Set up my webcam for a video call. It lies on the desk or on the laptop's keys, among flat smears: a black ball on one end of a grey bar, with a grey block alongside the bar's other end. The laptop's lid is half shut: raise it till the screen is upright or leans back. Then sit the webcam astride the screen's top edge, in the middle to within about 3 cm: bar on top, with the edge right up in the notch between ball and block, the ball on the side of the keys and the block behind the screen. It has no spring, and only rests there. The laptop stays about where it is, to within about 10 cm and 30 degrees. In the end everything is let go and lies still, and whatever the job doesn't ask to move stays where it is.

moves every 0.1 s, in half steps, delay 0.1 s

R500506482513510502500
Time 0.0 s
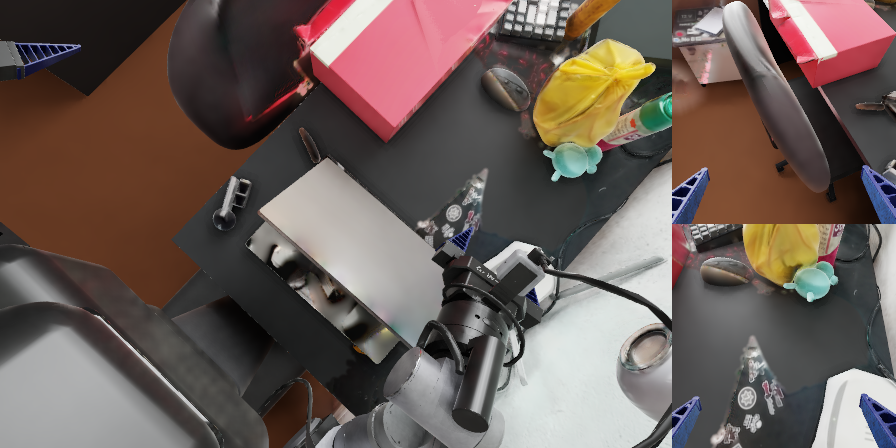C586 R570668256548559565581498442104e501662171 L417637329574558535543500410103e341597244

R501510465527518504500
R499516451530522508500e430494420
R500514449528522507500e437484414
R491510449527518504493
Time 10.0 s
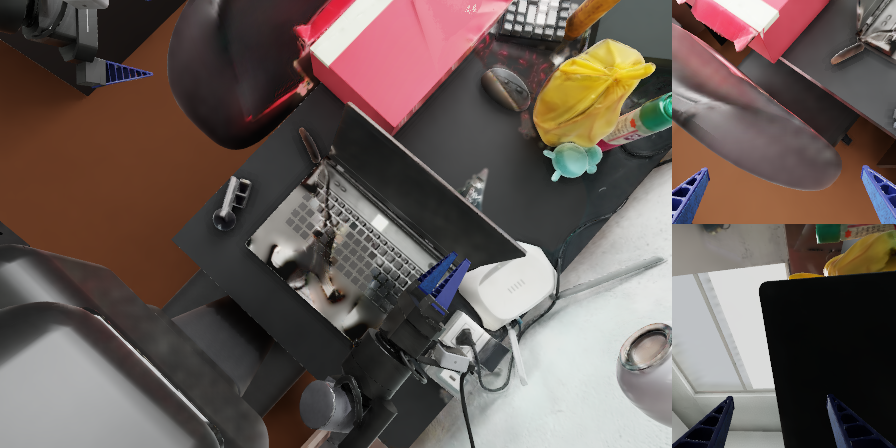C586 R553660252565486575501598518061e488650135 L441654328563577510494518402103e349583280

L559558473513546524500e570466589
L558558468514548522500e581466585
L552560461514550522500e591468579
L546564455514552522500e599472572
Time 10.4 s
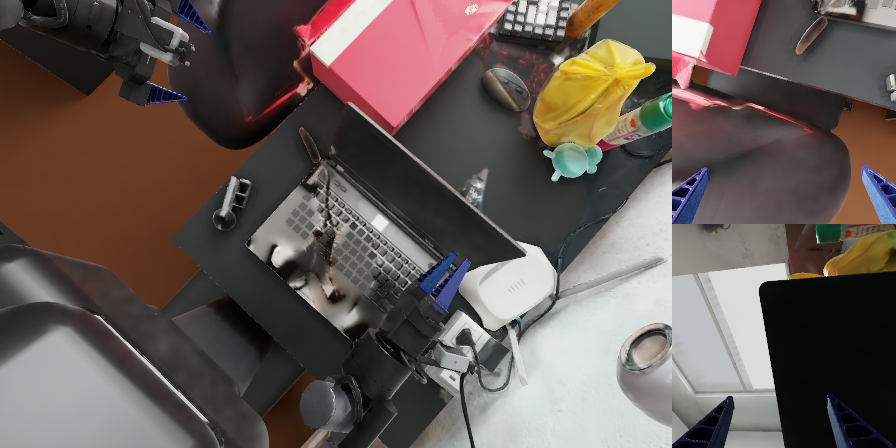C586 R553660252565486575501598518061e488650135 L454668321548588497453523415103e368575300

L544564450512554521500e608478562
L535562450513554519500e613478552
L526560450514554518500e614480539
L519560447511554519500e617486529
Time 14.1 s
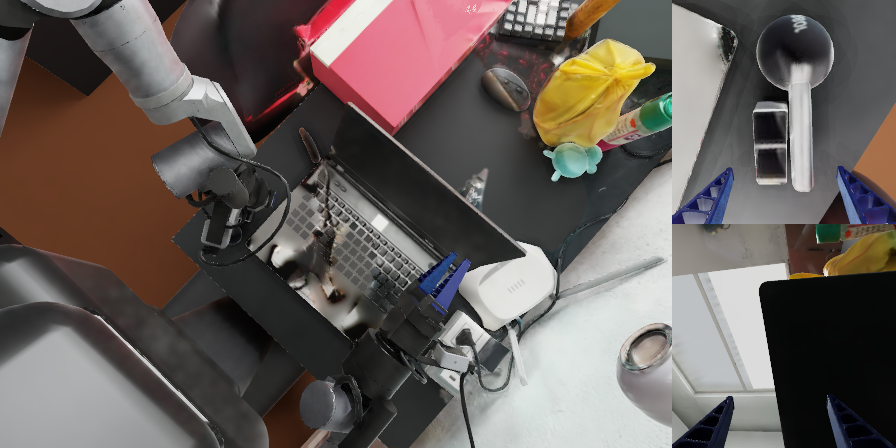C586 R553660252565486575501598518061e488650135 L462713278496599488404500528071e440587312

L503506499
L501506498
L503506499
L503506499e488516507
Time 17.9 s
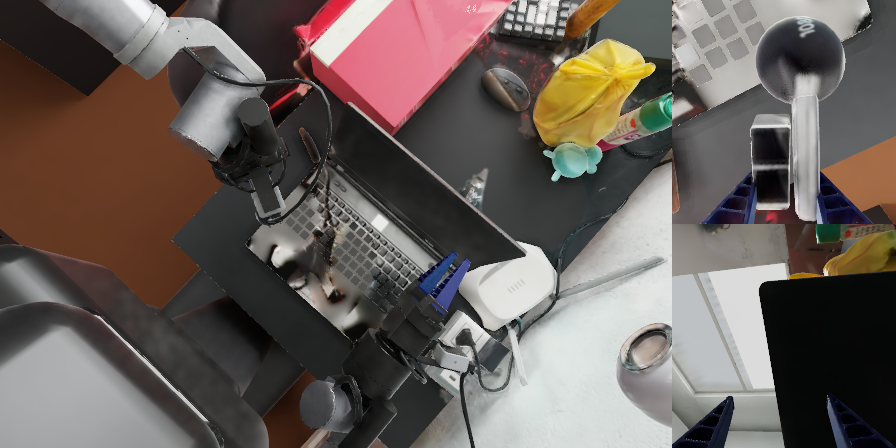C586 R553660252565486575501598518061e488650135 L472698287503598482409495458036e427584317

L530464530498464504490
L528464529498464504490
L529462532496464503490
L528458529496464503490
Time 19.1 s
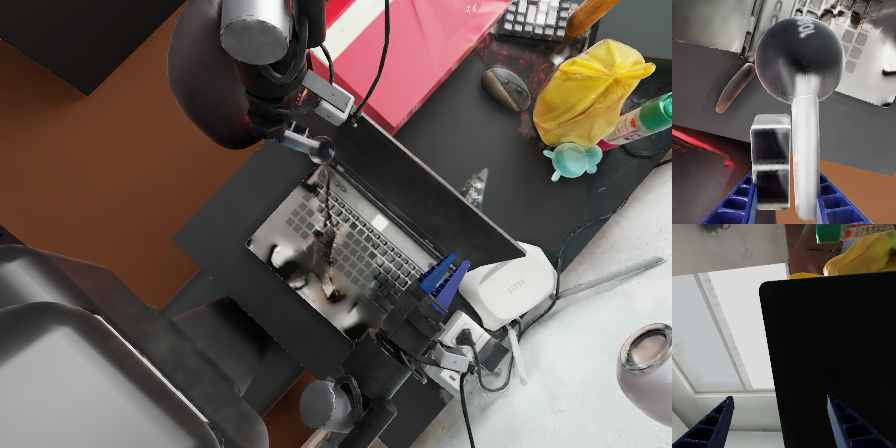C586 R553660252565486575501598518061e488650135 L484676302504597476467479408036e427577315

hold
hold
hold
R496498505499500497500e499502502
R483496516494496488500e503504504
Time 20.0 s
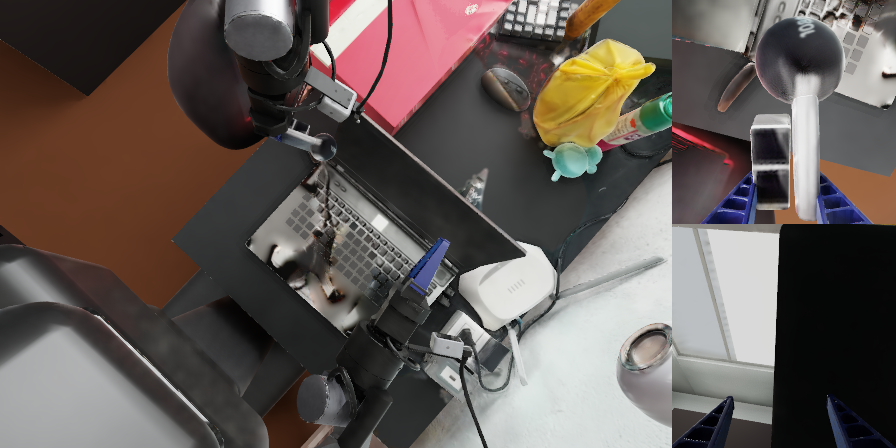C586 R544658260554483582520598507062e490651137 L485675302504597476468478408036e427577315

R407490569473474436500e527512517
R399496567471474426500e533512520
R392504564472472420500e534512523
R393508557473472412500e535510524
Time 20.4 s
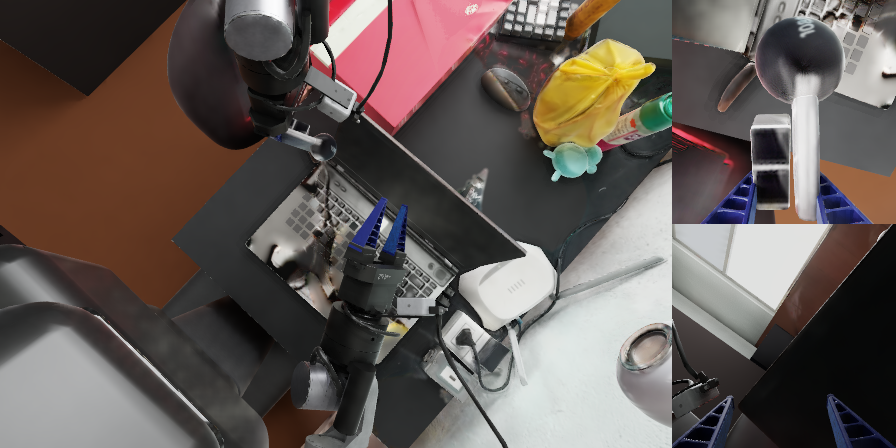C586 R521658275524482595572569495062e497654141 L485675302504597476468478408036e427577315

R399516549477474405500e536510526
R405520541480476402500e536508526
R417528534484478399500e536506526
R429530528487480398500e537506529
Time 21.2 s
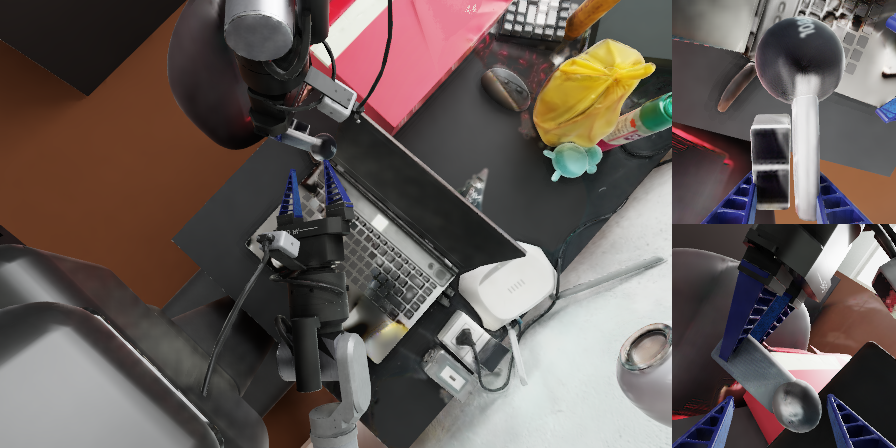C586 R492668288483505598573433516062e511656152 L485675302504597476468478408036e427577315

R488514512501490419500e527498522
R493506510503492428500e524498520
R497504510502494439500e521498517
R500500509503496453500e515498514
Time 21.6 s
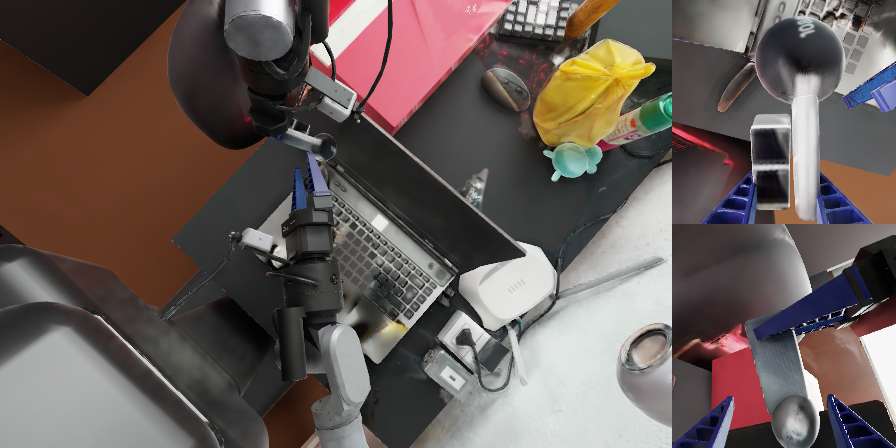C586 R491671290482513598531407518062e516656155 L485675302504597476468478408036e427577315

R499496506503496466500e513498511
R498498504503498479500e508498506
R499498502502498492500e503500504
hold
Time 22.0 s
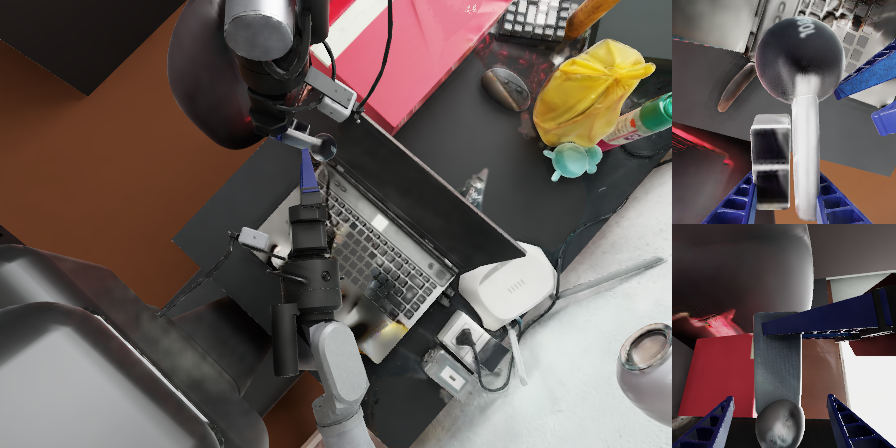C586 R491671291483516597509402517062e518655157 L485675302504597476468478408036e427577315

R504498502
hold
hold
R496500513500502500506
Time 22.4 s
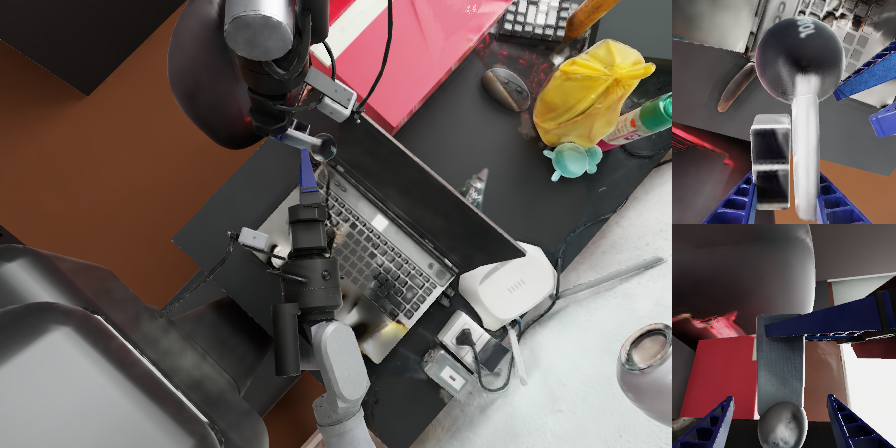C586 R491671291483515597509402517062e518656158 L485675302504597476468478408036e427577315

R491502524500502500506
R489500519
R492502516
R493502519
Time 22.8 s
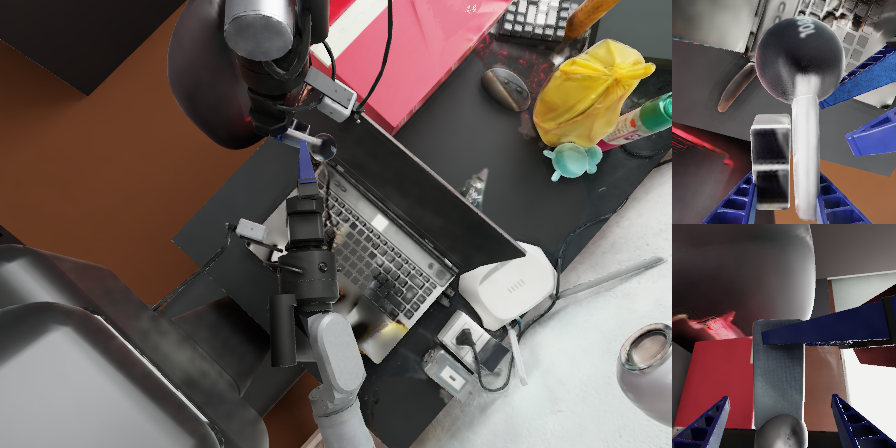C586 R490671295484515598509402517067e517657161 L485675302504597476468478408036e427577315

R492500516
R494502513
R494502513
R494502513
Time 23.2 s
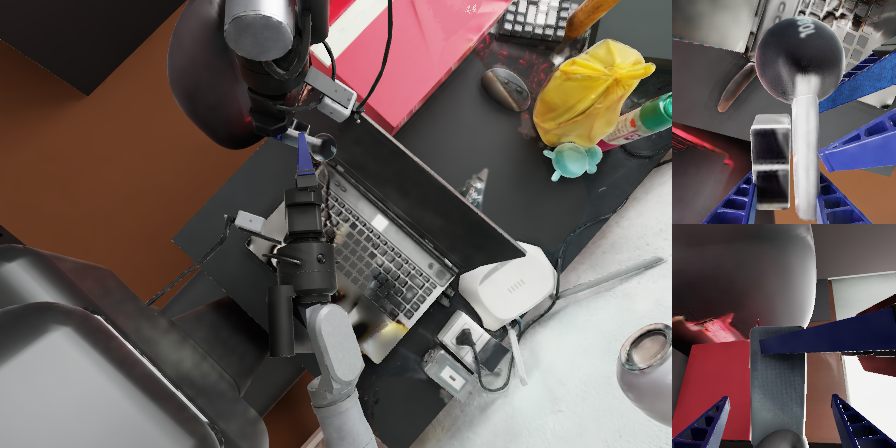C586 R490672298484515598509402517067e516657164 L485675302504597476468478408036e427577315

R494500508
R494500508
R495502511
R495502511
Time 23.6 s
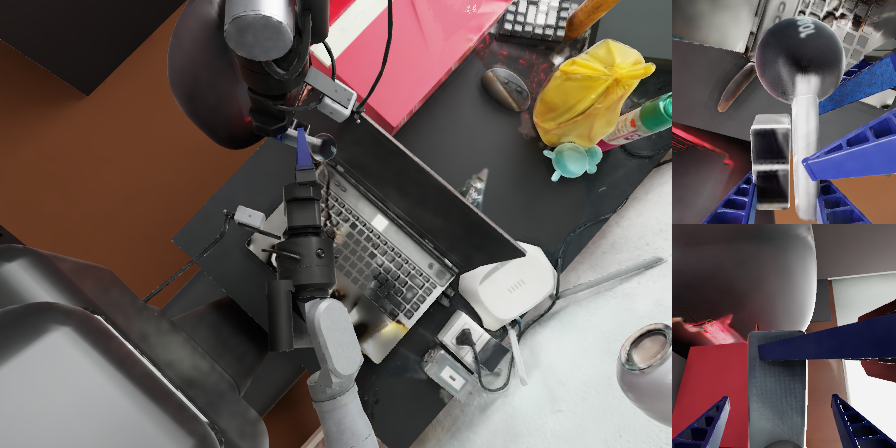C586 R489672299484515598509402517067e516658165 L485675302504597476468478408036e427576315

R495500506500500500460
R495498502500498500460
R496500500500498500460
R497498501500500500465
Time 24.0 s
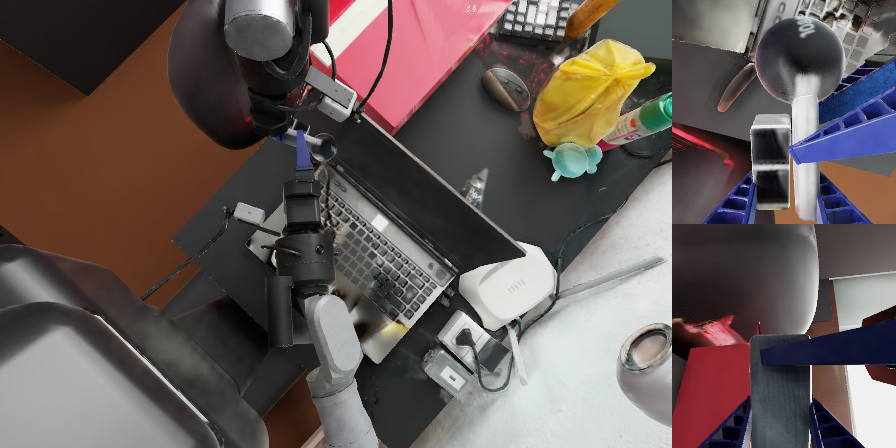C586 R489672300484516597509402517035e516658166 L485675302504597476468478408036e427576315

R496498500500500500465
R496498500502500501465
R497498501
hold
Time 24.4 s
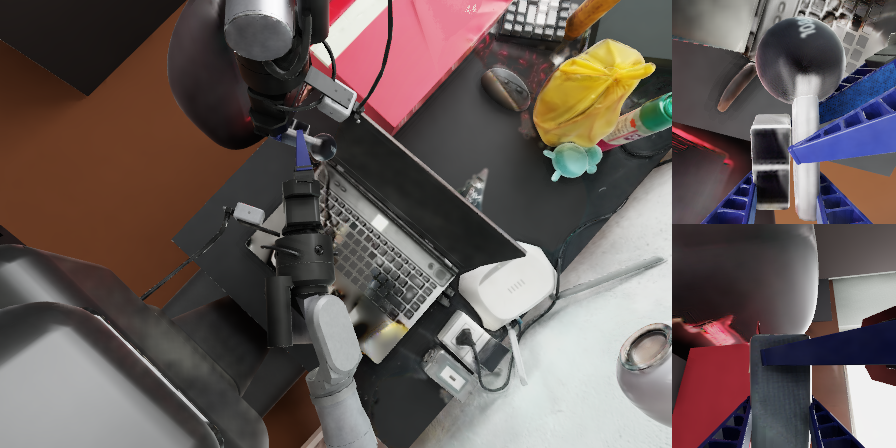C586 R489672300484516598509402517035e516658166 L485675302504597476468478408036e427576315

hold
hold
L500500500500500500535
L500500500500500500535
L500500500500500500529
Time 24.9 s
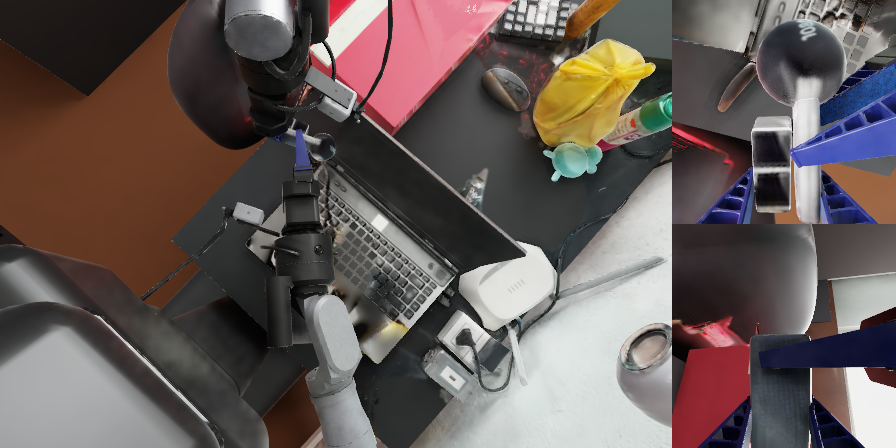C586 R489672300484515598509402517035e516658166 L485675302504597476468478408051e427576315

L500500500500500500509
hold
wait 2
R510496498497500501490 L498488504
R519490498496502503490 L497478507
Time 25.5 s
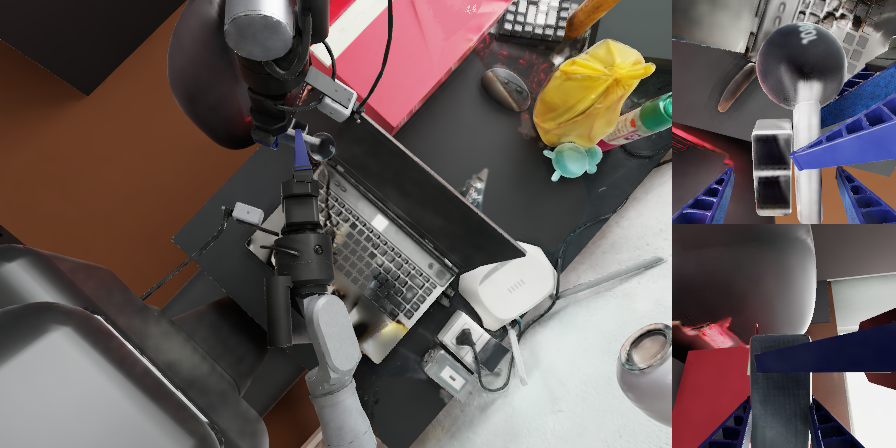C586 R489672300484515598510402517035e516658166 L485675302504597476468478408070e427576315

R521482499498502504490 L497470510
R521484499497502505490 L497470510
R518488500 L500478509
R512488499495504506490 L500480509
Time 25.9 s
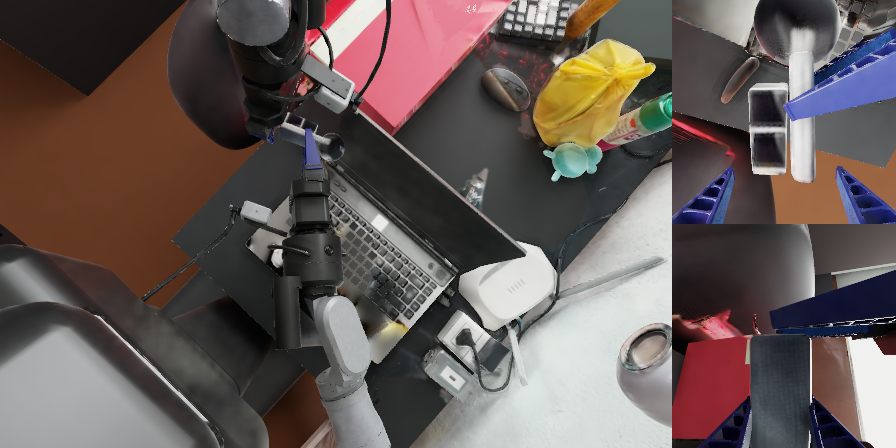C586 R493670300485517597513403519035e521656167 L484670303504597476467478408070e425574315

R510488498489504515490 L498474508
R508486497489504515490 L499470511
R505490498494502508490 L501480507
R506488496490504515490 L500480509
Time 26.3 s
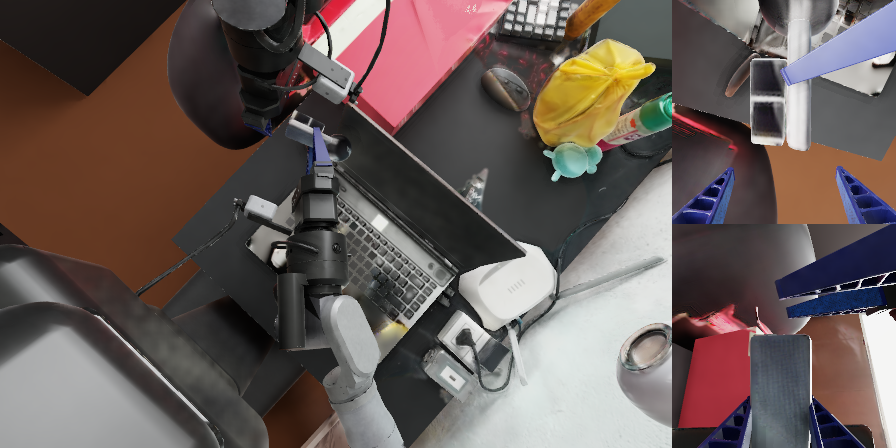C586 R495668300486523596522406525035e526654169 L483665305504597476467478408070e423572315

R513486495482508524490 L498476508
R518472495483510525490 L500476509
R520470496484510524490 L499482506
R514480498489506515490 L500490504
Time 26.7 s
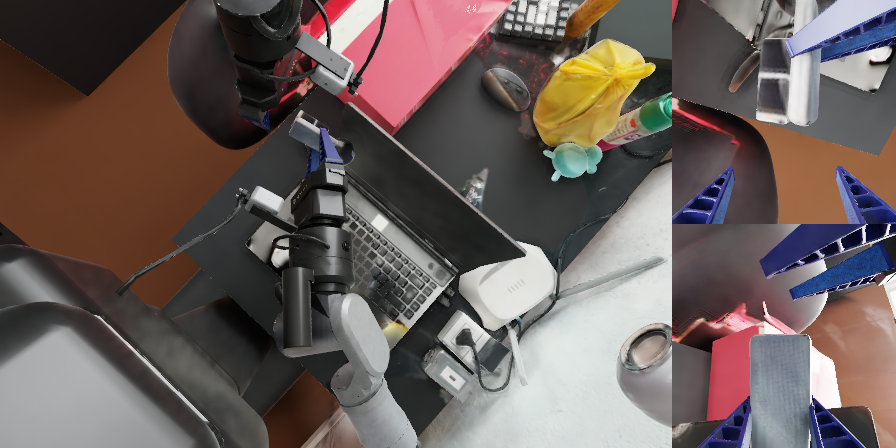C586 R497665298487532594540415535035e530651172 L483662306504597476467478408070e422571314

R517478497489508515490 L501494503
R519480493483510523490 L499494502
R514478498490506515490 L502494501
R517478497491508514490 L502496501
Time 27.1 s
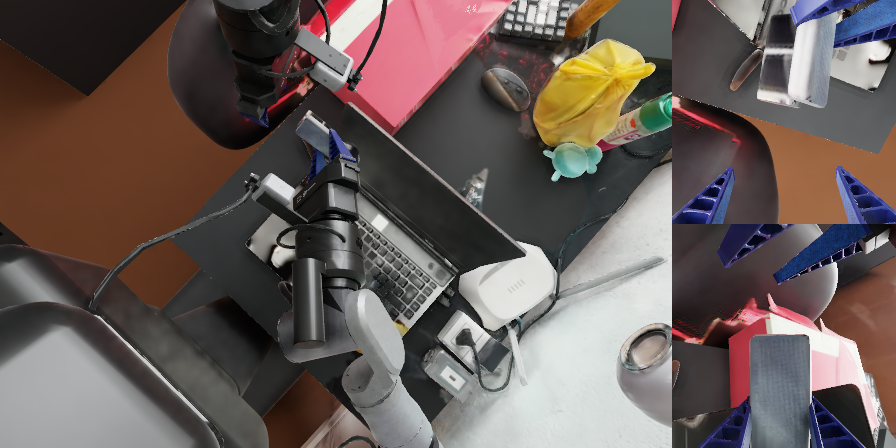C586 R500662297487541591554426541035e534649177 L483661307504597476468478408070e422571314

R520482492484512519490
R519476498489510515490
R516476499490510515490
R518478495486512520490
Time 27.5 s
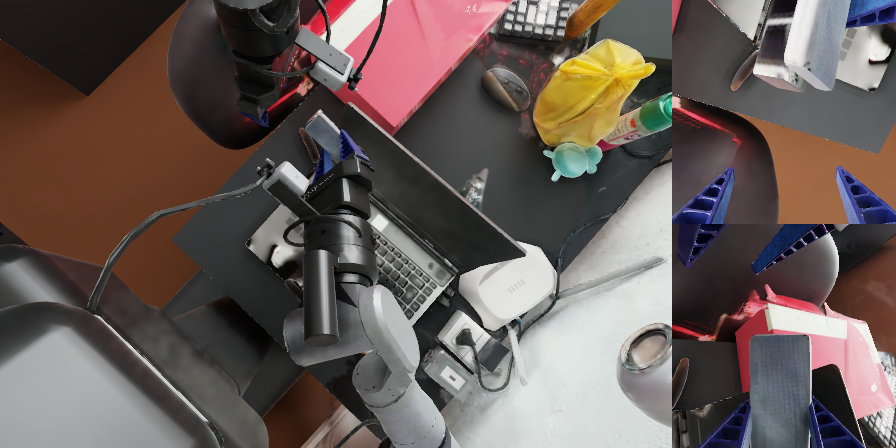C586 R504659296488548587565438543035e537646181 L483660307504597476468478408070e422571314

R517476497489510515490
R519476498489510513490
R520478494487512518490
R523478498488512516490
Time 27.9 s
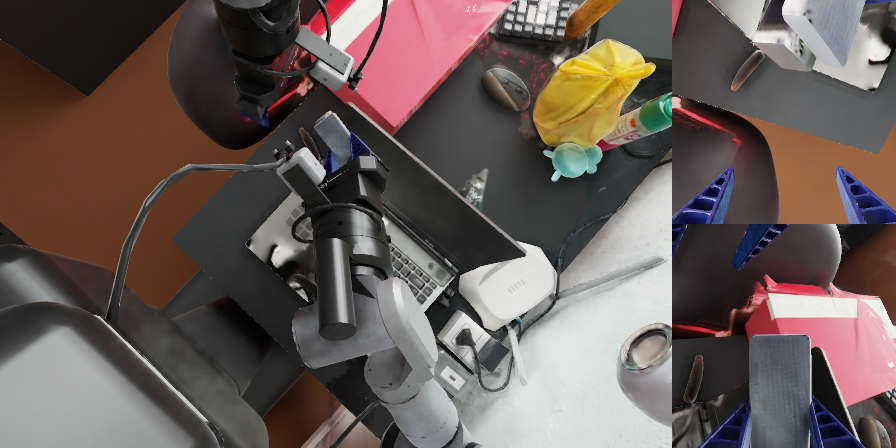C586 R507656294488556582576452543035e539644186 L483660307504597476468478408070e422571314

R523480498487512514490
R524480496486514515490
R524480496489514515490
R524482496489514515490
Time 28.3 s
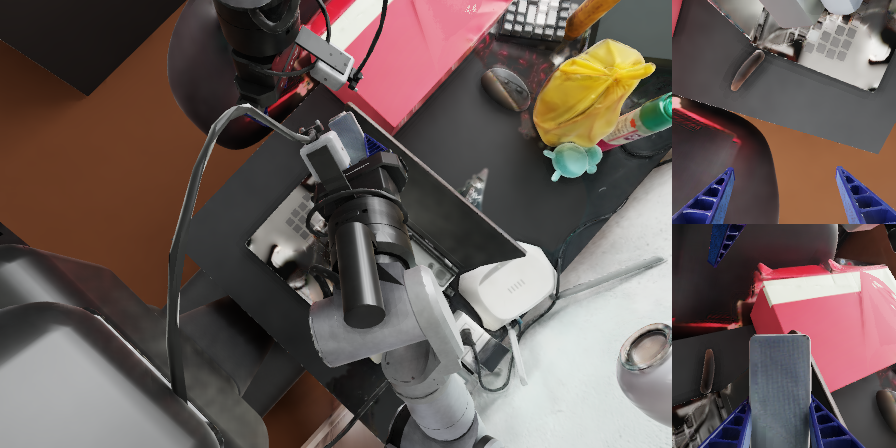C586 R511652293489563577585466540035e541640192 L483660307504597476468478408070e422571314

R524482496486514515490
R526480497487514514490
R528482498488516512490
R528486498488516512490e525458517
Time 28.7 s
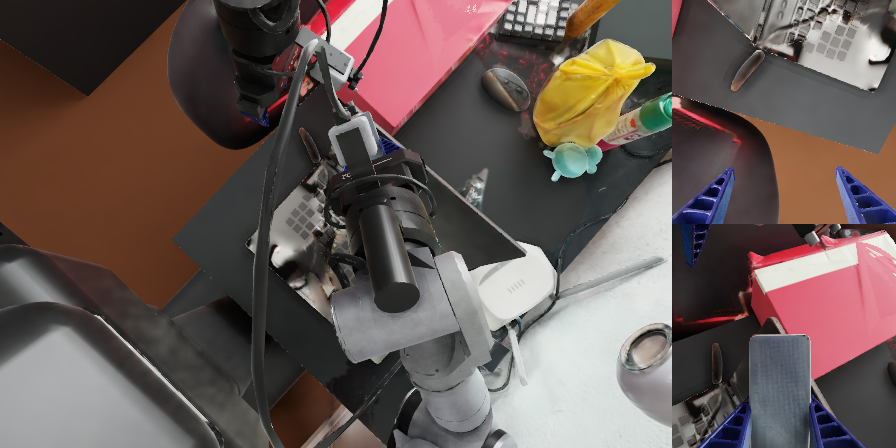C586 R516649292489569571592479534035e543636197 L483660307504597476468478408070e422571314

R526486497487516514490e530452512
R531488495484516510490
R531488495484516510490
R530486497486518511490
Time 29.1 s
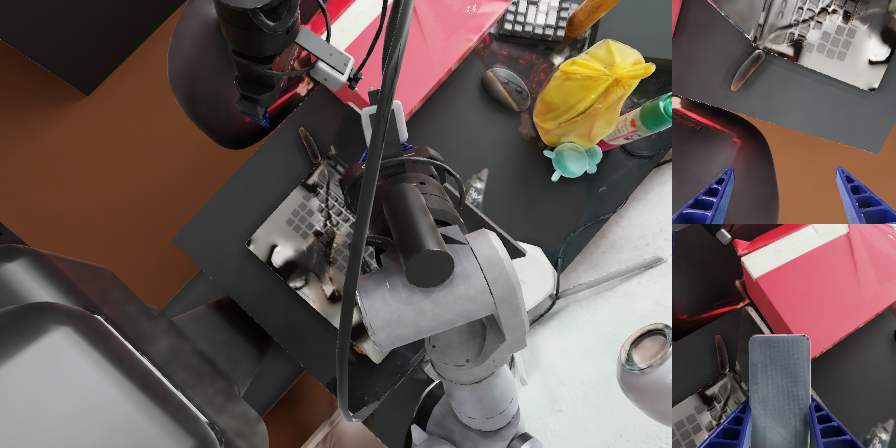C586 R521647290490576564597492524035e547628200 L483660307504597476468478408070e422571314

R529488499489520510490e527448504
R529490499489518510490e530440497
R536494495486518507490
R519496498491512505490
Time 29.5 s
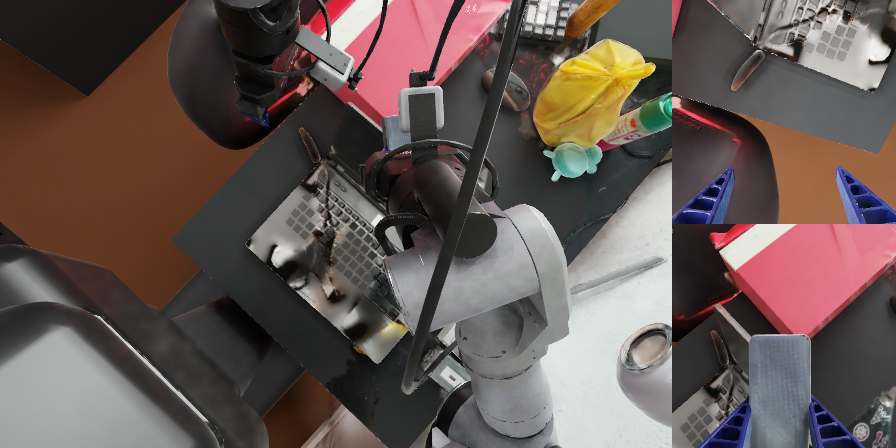C586 R527645290492581558599501511035e551620201 L483660307504597476468478408070e422571314

R519496498492512503490e513462500
R523498498488518506490e517452501
R535496497487520505490
R530498497488520506490
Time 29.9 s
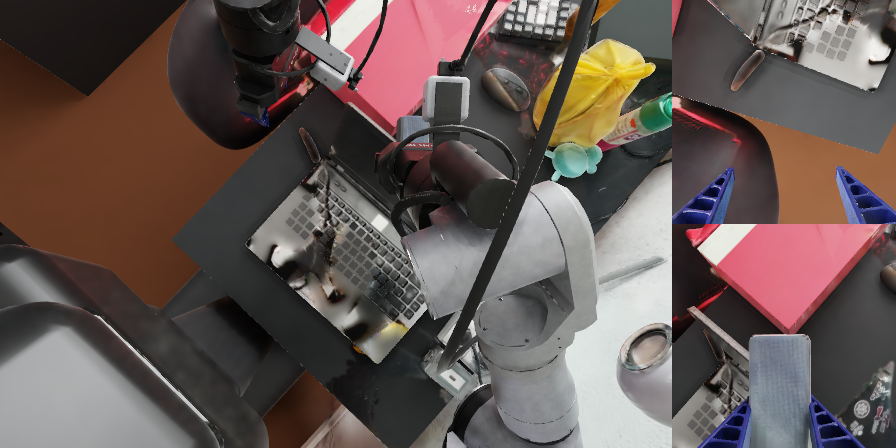C586 R531644289495585553600506500035e553613203 L483660307504597476468478408070e422571314

R529498499488522506490
R523498498489520504490e509454504
R516498499492512503490e512452497
R523500498494512499490
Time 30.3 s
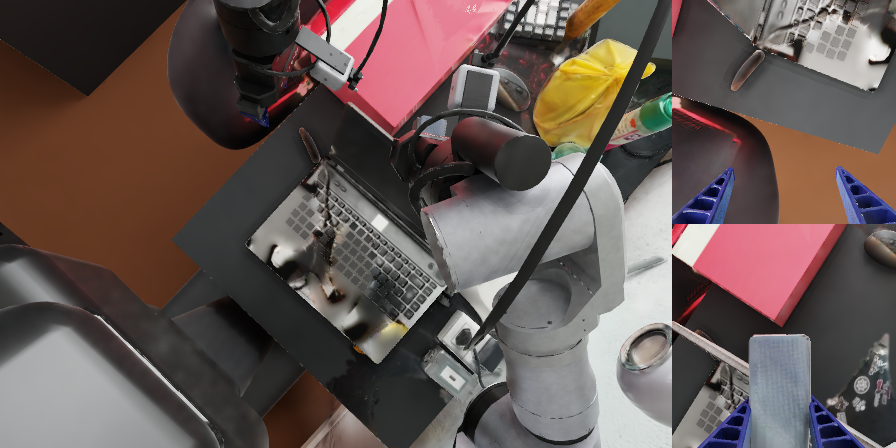C586 R536644288498589546598510485035e553607205 L483660307504597476468478408070e422571314

R521502499493516501490
R521502499491516500490
R515502501493514501490e502466505
R513500500496512500490e505462498
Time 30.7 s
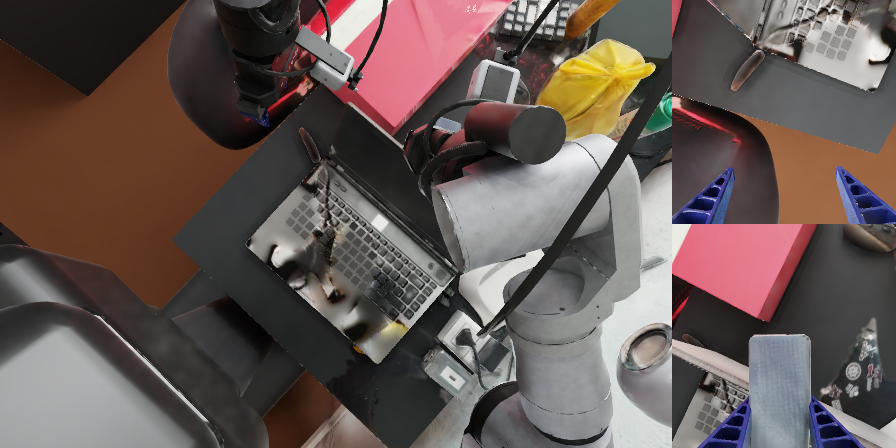C586 R539644288502591541596510474035e554603206 L483660307504597476468478408070e422571314

R519500498495512497490
R514502498494514499490
R512502499496514500490
R511502501496512498490e501476503
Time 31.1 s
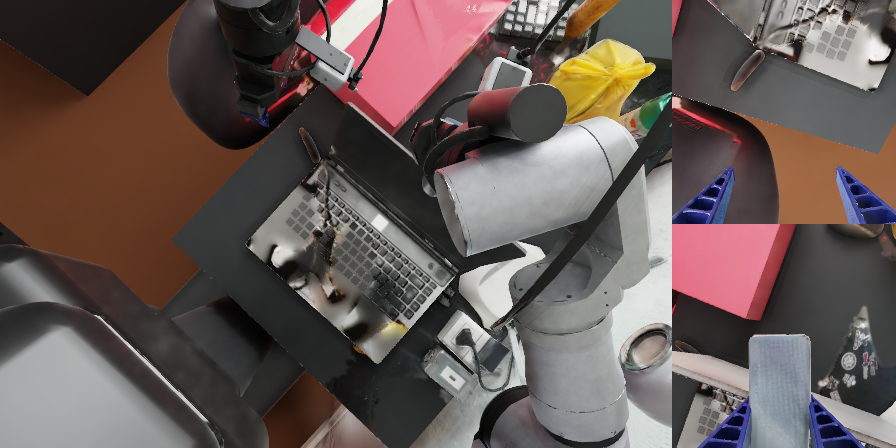C586 R542645288506592538593508465035e554598207 L483660307504597476468478408070e422571314

R511502501496510498490e502470501
R514500498496510498490
R510500498498506499490
R507500499498508499490
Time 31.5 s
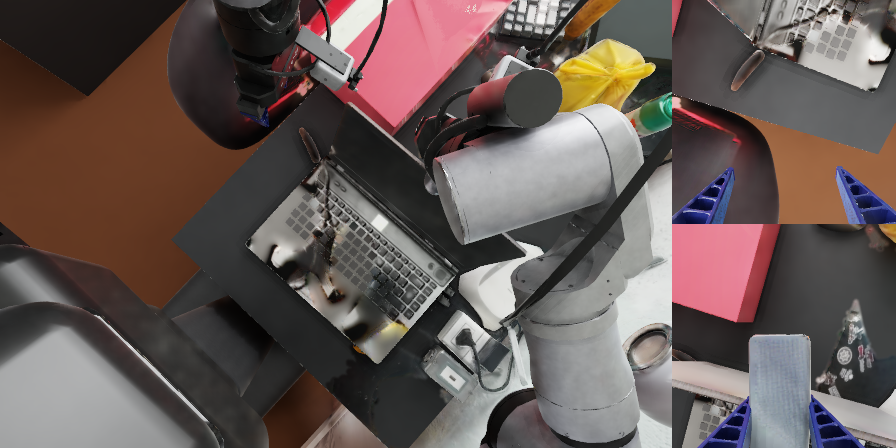C586 R544645288509593535591507458035e553594207 L483660307504597476468478408070e422571314

R507502499496510498490
R507502499496512498490e497478505
R509502500496512498490e498474504
R513500500497512496490
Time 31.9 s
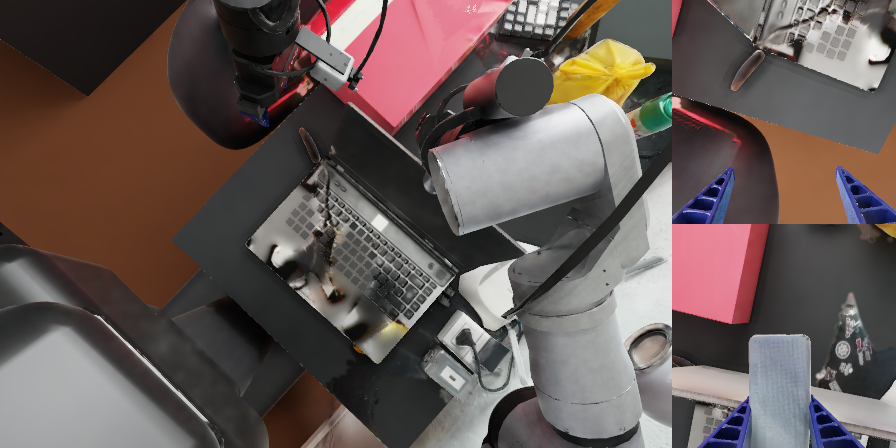C586 R544646288511594532587506452035e553592209 L483660307504597476468478408070e422571314

R510502498496512498490
R505502498496508498490
R507502499497512496490
R507502499497518496490e493478510
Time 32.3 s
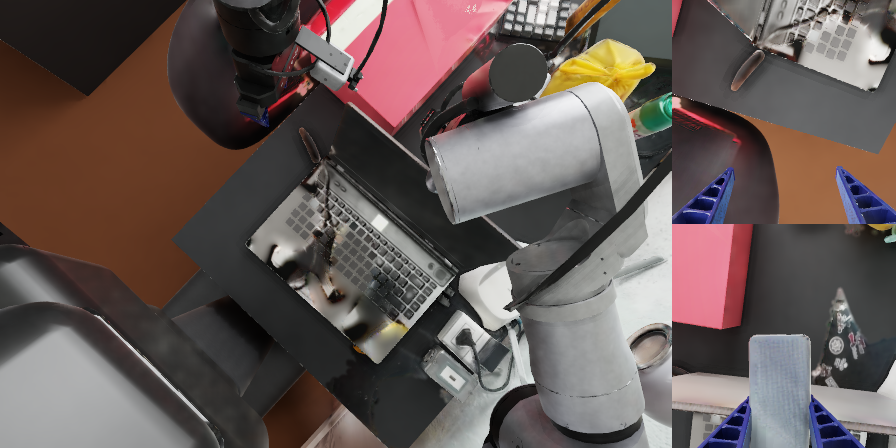C586 R546646288515594529583504445035e552590210 L483660307504597476468478408070e422571314

R507504499495518496490e492476512
R512502499496516494490
R504502500499510497490
hold
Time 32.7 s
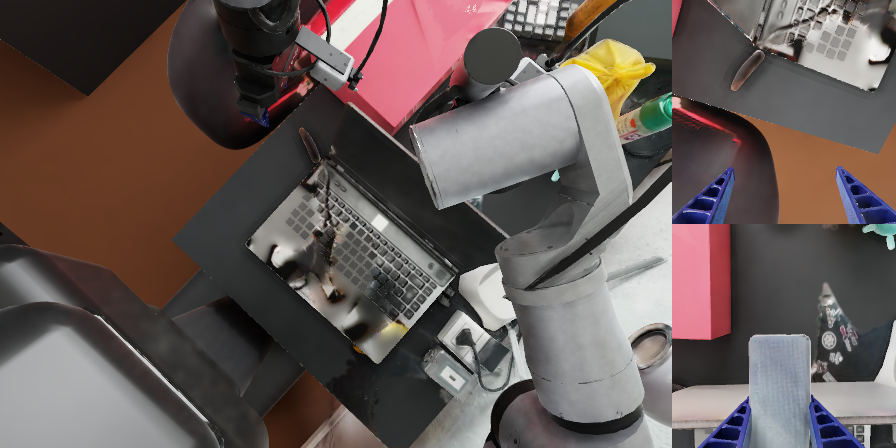C586 R547647288521595525576501435035e550588212 L483660307504597476468478408070e422571314

hold
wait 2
R500502496
R498504495
R497506492
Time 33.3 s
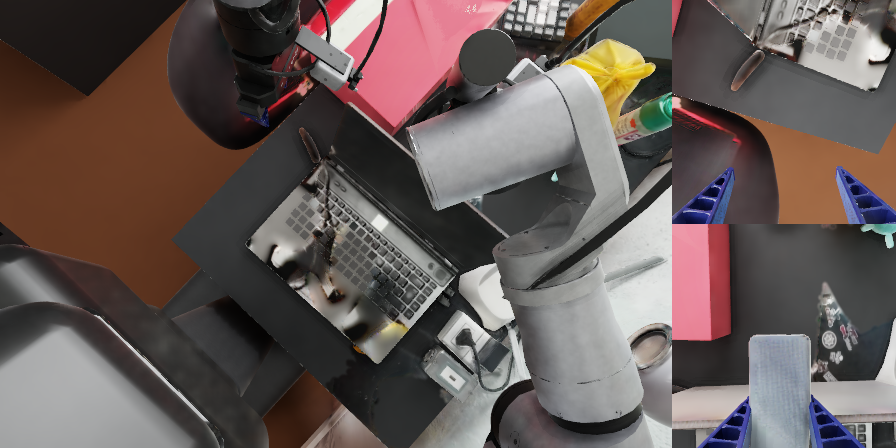C586 R546647287521594525576501435035e551587212 L483660307504597476468478408070e422571314

R495508491
R495508491e505486489
R498506495e503484490
R502504496
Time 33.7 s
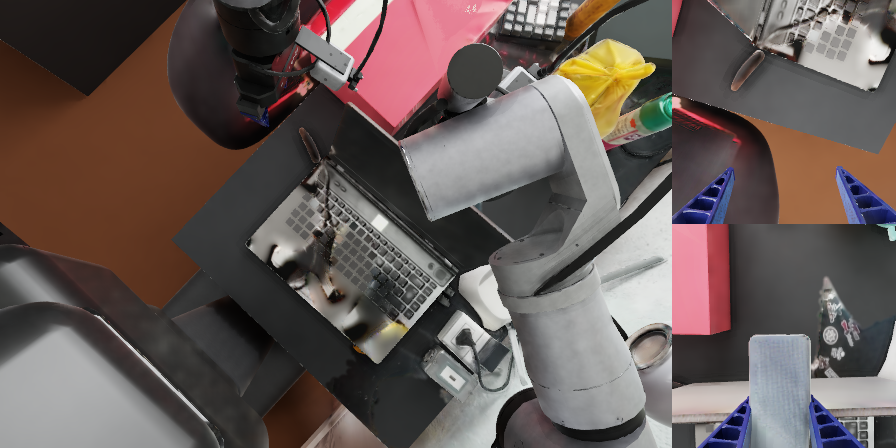C586 R545648286521595525576501435035e551587211 L483660307504597476468478408070e422571314

R499508497
R499512497
R501514498
R501514498
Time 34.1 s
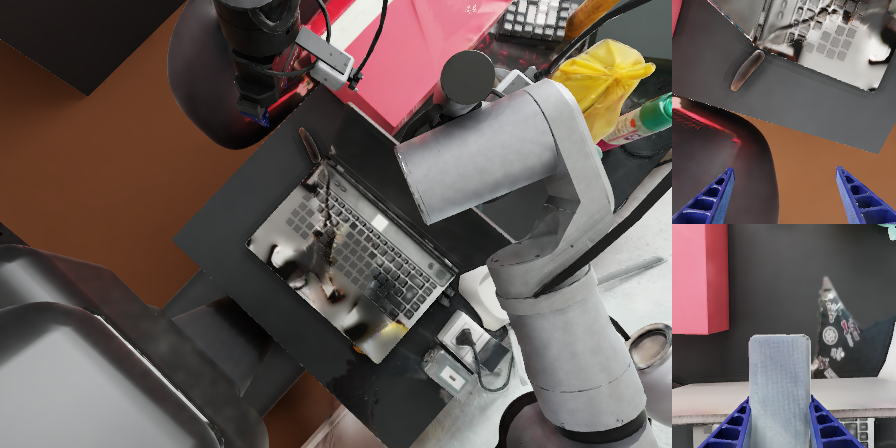C586 R545650286521594525576501435035e551587210 L483660307504597476468478408070e422571314

R501508498
R499508497
R499510497
R500512496e503496495
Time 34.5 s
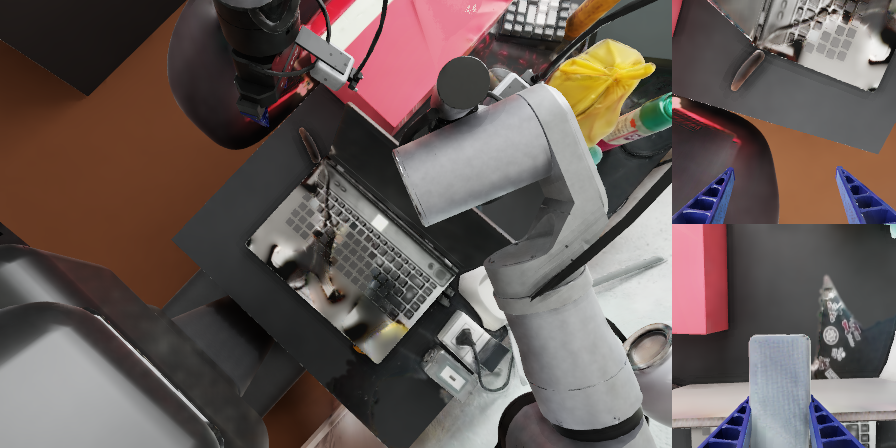C586 R545651285521594525576501435035e552587210 L483660307504597476468478408070e422571314

R500512496e503494495
R500510496
R497510496
R497512496
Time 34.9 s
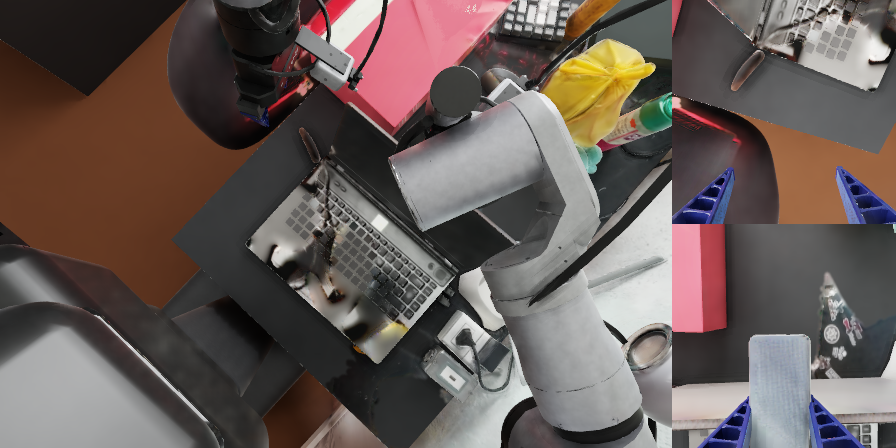C586 R544653285521594525576501435035e552587210 L483660307504597476468478408070e422571314

R500510496
R500510496
R500512496
R498512495
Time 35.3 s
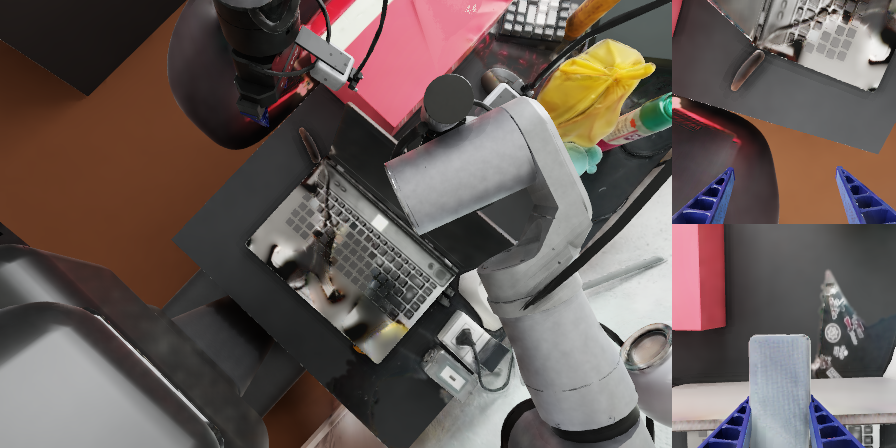C586 R544655284521594525576501435035e552588209 L483660307504597476468478408070e422571314

R500510496
R499512497
R500500500
R500500500500500500490
